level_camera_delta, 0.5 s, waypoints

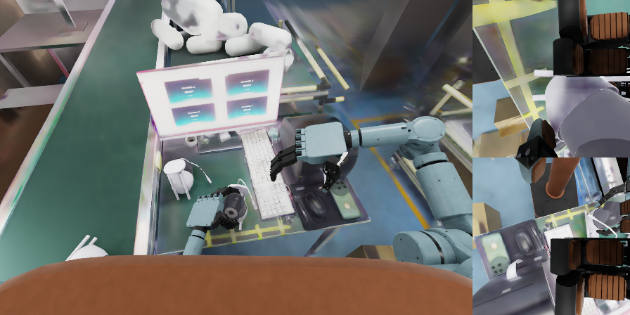R 191 526 339, 23 96 -19, 79 -29 -54, 121, tips -78 -50 122, -114 -186 107, -89 -199 103, -14 -81 61, 6 -92 53. L -13 731 330, 61 79 -8, -11 19 98, 80, tips -69 67 111, -94 165 114, -68 172 112, -12 82 61, 8 92 53. Base. Camera 809, -1 79 62, 100 1 0

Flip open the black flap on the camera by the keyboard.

R500500500500500500502t500499500i500500500m500501500r500500500l500500500 L500506500500500501454t499500500i500500500m500500500r500500500 B500500500
